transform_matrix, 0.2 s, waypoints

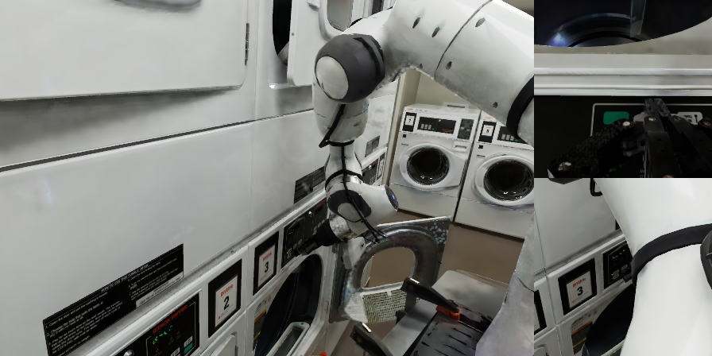R 580 -236 959, 69 13 -71, -19 98 -1, 0. Camera 30 525 1505, 64 -70 -32, -72 -69 6
matrix: -0.697 -0.195 0.691 0.580 -0.142 0.981 0.133 -0.236 -0.703 -0.006 -0.711 0.959; gripper: 0.000

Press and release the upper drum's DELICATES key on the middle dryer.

matrix: -0.691 -0.203 0.694 0.534 -0.144 0.979 0.144 -0.243 -0.709 -0.001 -0.705 0.974; gripper: 0.040
